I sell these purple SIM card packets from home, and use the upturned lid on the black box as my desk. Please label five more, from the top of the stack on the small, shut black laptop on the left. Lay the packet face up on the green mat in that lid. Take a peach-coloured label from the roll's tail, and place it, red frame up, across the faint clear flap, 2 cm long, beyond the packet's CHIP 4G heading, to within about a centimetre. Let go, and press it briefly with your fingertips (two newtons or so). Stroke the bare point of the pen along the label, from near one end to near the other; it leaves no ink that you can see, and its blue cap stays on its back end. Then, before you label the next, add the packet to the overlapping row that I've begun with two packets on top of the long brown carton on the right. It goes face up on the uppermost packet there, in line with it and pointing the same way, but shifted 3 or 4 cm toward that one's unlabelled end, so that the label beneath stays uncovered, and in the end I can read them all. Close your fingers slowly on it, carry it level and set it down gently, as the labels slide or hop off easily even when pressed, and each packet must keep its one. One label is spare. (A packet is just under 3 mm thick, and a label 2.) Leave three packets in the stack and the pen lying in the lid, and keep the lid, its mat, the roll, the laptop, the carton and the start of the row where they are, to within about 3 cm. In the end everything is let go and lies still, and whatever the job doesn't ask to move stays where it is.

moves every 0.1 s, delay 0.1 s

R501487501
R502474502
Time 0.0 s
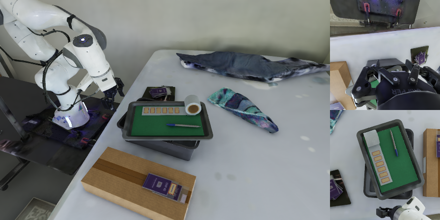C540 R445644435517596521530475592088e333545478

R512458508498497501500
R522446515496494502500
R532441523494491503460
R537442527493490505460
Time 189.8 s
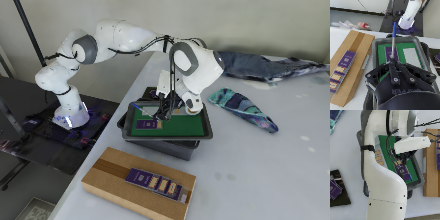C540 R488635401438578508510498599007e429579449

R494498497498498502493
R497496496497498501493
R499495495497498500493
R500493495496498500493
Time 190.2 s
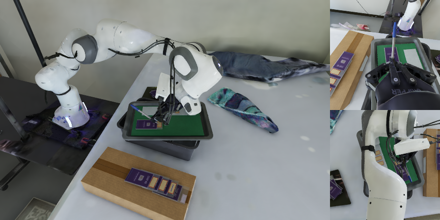C540 R487638401436576509510497599007e429579449

R500492494496498500493
R500491494496498500493
R500491494496499500493
R500491494496499499493
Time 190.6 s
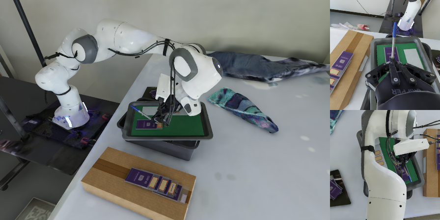C540 R487639401435576509510497599007e429578449

R500491493496499499493
R500491494496499499493
R500490494496499500493
R501491495496499500493
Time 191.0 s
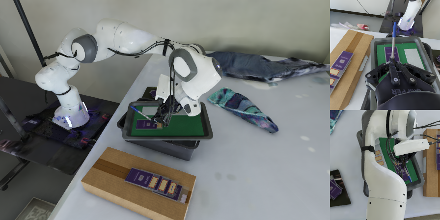C540 R486639401436576509510497599007e429578450

R501491495496499500493
R501494495497499500493
R501497495497499500493
R501499495497499500493
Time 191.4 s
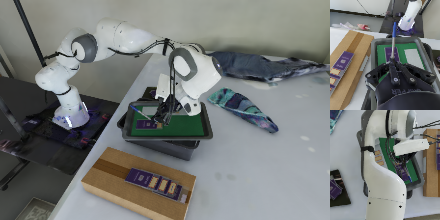C540 R486639401436576508509498600007e428578450

R501500495
R501500496
R501500496
R501499496
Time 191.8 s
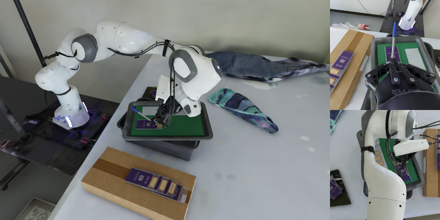C540 R486640401436576508509498600007e428578450

R501500496
R501500496
R501500496
R501500496
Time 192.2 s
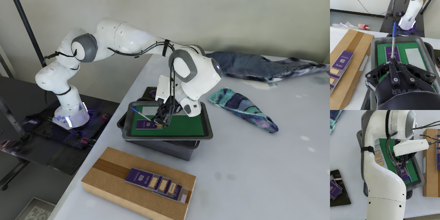C540 R486640401436576507509498600007e428577450

R501500496
R501500496
R501500497
R501500497
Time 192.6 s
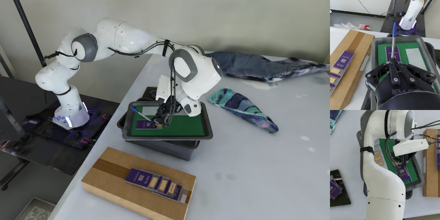C540 R487640400435576506508499600007e428577450

hold
hold
hold
hold
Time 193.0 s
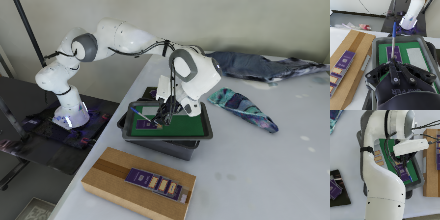C540 R487640400436576505509500600007e428577451

hold
R500500501
R500501501
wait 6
R500501504
R500501507
R500501510
R500501513
R500501515
R500501516
R499501516
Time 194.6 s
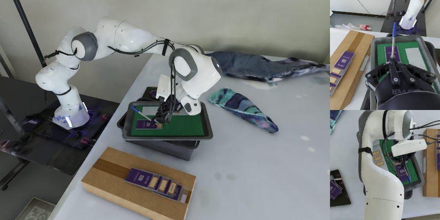C540 R487640401435576505509501600007e428576451

R499501517
R499501517
R499501517
R499501514
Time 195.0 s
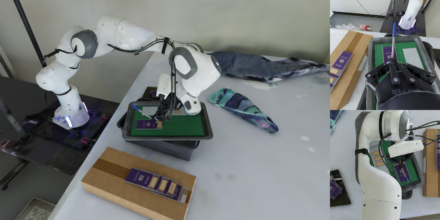C540 R487640405435576504508502600007e427574453

R499501514
R500501515
R500501514
R500501512
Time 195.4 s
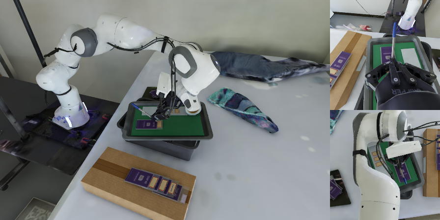C540 R487640407435576504508502600007e427573454

R500501509
R500501507
R500501505
R501501503
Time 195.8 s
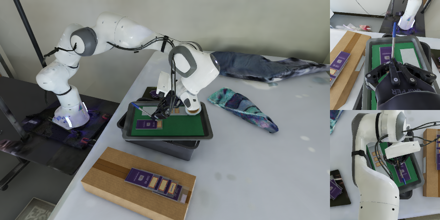C540 R486640407435576504508502600007e426573455

R501501501
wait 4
R501496500
R500491500
R500483500
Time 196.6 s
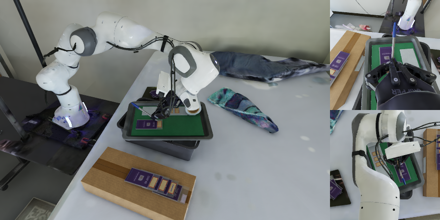C540 R486640408435576504508501600007e426572455

R501475500
R511473499501500495493
R521474497500500491493
R533477495500500485493
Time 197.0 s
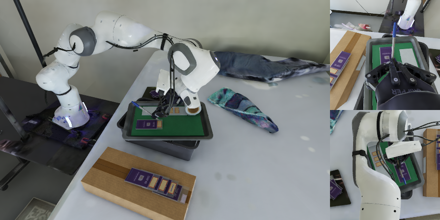C540 R488638407437578505509501600007e426572454

R543481492499500480493
R536486493499500483493
R537488492499500482493
R540490492498500480493
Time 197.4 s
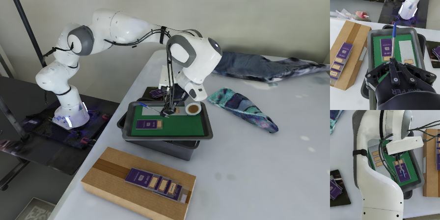C540 R498634406452587504508500600007e425571453

R545492492498500477493
R545493493498500475493
R544497494498500477493
R542501494499500478493
